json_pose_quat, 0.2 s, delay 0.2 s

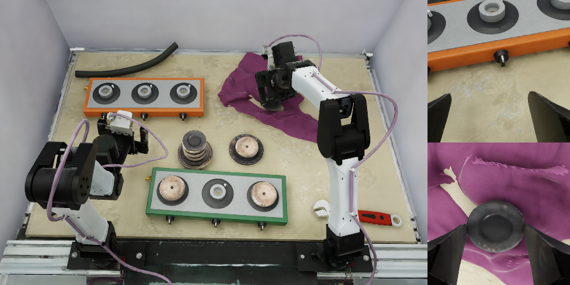R 515 -176 40, 47 12 -87, 26 -97 0, 69. L 369 278 67, 97 -14 -22, -15 -99 -7, 88. Camera -175 32 962, 49 -1 -87, 1 -100 1
{"right": {"position": [0.515, -0.176, 0.040], "rotation": [0.031, -0.960, -0.126, -0.248], "gripper": 0.069}, "left": {"position": [0.369, 0.278, 0.067], "rotation": [0.023, 0.776, -0.081, 0.625], "gripper": 0.088}}

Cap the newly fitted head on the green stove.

{"right": {"position": [0.510, -0.176, 0.031], "rotation": [0.029, -0.965, -0.118, -0.231], "gripper": 0.056}}
